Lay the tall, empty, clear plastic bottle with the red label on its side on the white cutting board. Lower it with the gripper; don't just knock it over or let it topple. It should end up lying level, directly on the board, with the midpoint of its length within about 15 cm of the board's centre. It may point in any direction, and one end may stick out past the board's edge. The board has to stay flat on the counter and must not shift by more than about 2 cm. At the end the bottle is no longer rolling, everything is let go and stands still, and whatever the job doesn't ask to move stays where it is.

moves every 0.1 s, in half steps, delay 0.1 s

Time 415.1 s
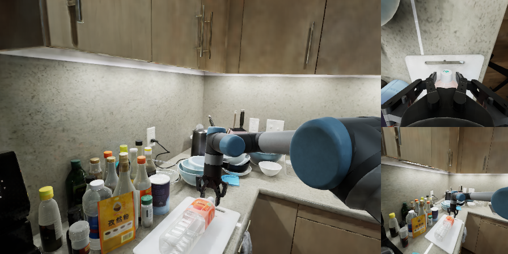C512 R524621437494598483588497453059

R500472500500500500519
R502434496500500500506
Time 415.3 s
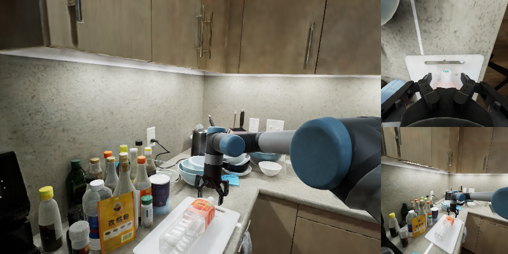C512 R524620437494598483588497453082

R504400492
R514374478
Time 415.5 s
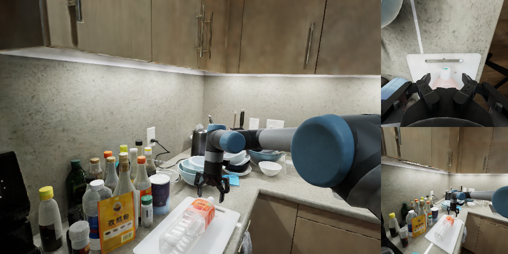C512 R524615436495598482588496453085

R523368464
R525398460
